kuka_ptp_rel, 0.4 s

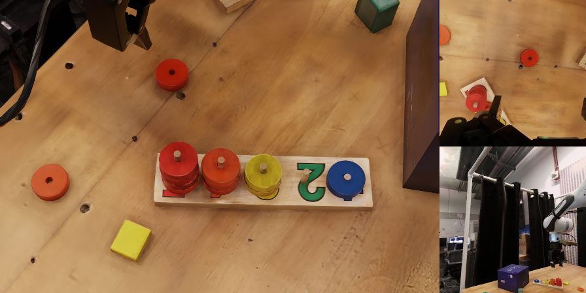R joints 4 -2 -13 -127 6 121 -25, 500 -58 160, -6 12 -99, -22 97 13, 83. Camera 768 -289 581, -30 34 -89, 75 67 0

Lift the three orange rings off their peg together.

PTP_REL {A1 -1.18, A2 11.28, A3 -0.27, A4 9.13, A5 -0.45, A6 4.88, A7 -3.30}
